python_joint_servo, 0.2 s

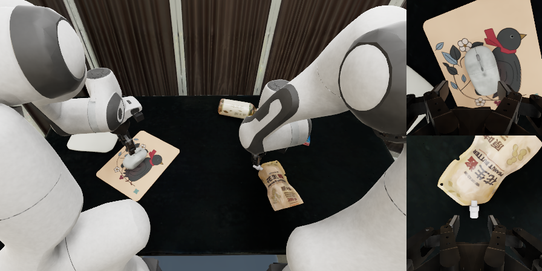R joints -1 6 12 -154 -4 160 91, 403 -160 73, 0 0 -100, -86 52 0, 45. L joints 26 8 -15 -149 5 157 12, 432 331 81, 0 0 -100, -76 -65 0, 73. Camera -123 20 825, 64 3 -77, 4 -100 0
right.servo_j([-0.011, 0.108, 0.213, -2.683, -0.064, 2.786, 1.593])
right.gripper.move(0.045)
left.servo_j([0.454, 0.140, -0.258, -2.605, 0.091, 2.743, 0.204])
left.gripper.move(0.073)

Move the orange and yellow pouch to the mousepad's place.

left.servo_j([0.485, 0.154, -0.268, -2.576, 0.093, 2.719, 0.390])
left.gripper.move(0.068)
